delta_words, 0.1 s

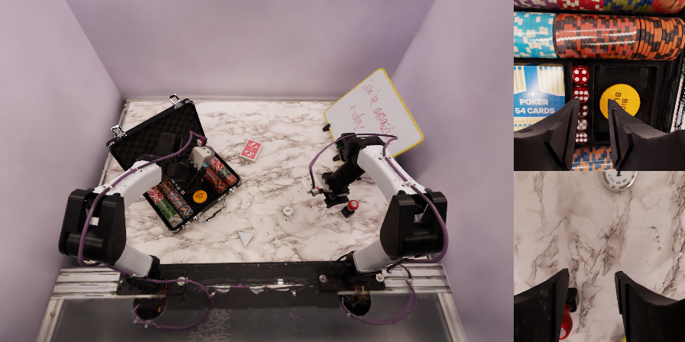R 241 792 370, -44 88 -19, -39 0 92, 48. L -193 836 444, 44 83 35, 67 -5 -74, 29. Camera 889, 2 86 51, 100 -2 0

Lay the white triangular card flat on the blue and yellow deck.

R right 0 tipaway 0 close 1 L right 32 up 50 near 16 tipaway 5 ccw 2 tipright 1 open 14
